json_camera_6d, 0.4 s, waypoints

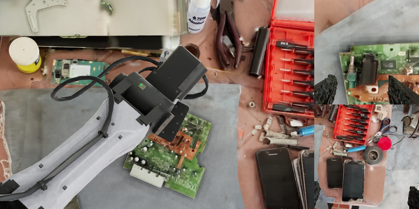R 369 32 614, -7 -19 98, 100 3 7, 94. L 0 16 856, 7 6 100, 89 45 -9, 54. Camera 872, 8 -29 -95
{"right": {"position": [0.369, 0.032, 0.614], "rotation": [0.042, -0.982, -0.183, 0.997, 0.029, 0.073], "gripper": 0.094}, "left": {"position": [0.000, 0.016, 0.856], "rotation": [0.452, -0.892, 0.017, 0.889, 0.449, -0.090], "gripper": 0.054}}

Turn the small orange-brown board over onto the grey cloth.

{"right": {"position": [0.369, 0.032, 0.614], "rotation": [0.042, -0.982, -0.183, 0.997, 0.029, 0.073], "gripper": 0.094}, "left": {"position": [-0.005, 0.024, 0.876], "rotation": [0.460, -0.887, 0.032, 0.886, 0.456, -0.085], "gripper": 0.054}}
